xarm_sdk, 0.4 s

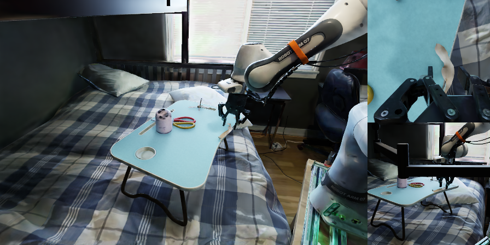R 438 12 286, 9 5 -99, -97 -20 -10, 46. Camera 144 684 734, 55 -65 -52, -77 -64 0
arm.set_servo_cartesian([437.6, 12.3, 285.7, -174.5, 1.7, -78.1])
arm.set_gripper_position(447)

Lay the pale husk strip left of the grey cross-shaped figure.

arm.set_servo_cartesian([434.6, 12.0, 277.7, -173.7, 1.8, -77.6])
arm.set_gripper_position(446)
